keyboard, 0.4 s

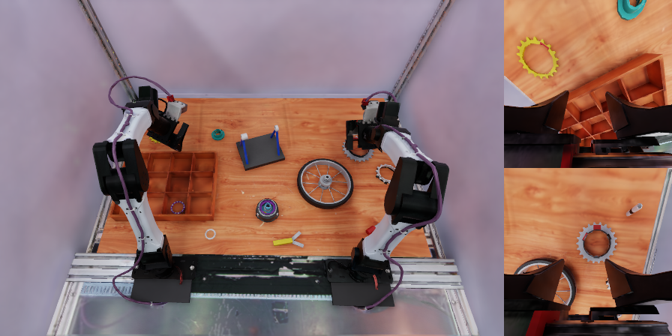R 376 845 606, -6 76 65, 100 0 8, 87. L -316 850 619, 20 91 36, 87 0 -50, 81. Camera 936, -2 86 51, 100 2 0

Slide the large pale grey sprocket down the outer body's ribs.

R> d14 f19 w18 k1 e1 L> a37 f6 w26 i1 e2
